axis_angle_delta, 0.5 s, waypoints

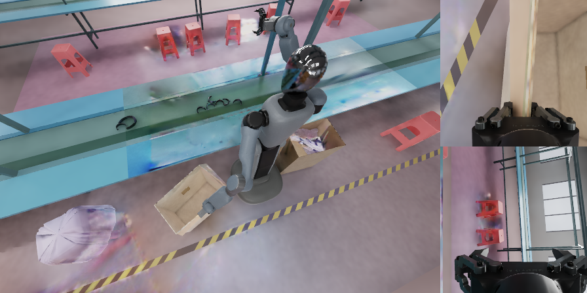R 704 -89 623, 94 19 -27, 28 -6 96, 103. L -287 629 -246, 5 14 -99, 91 40 11, 24. Camera -431 550 1150, 44 -15 -89, -33 -95 0

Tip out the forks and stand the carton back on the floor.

right position: 0.0 0.0 0.0; rotation: 0.34 0.30 0.89 0.1
left position: -2.0 -1.5 -1.5; rotation: -0.62 0.59 -0.51 1.1; gripper: 0.0
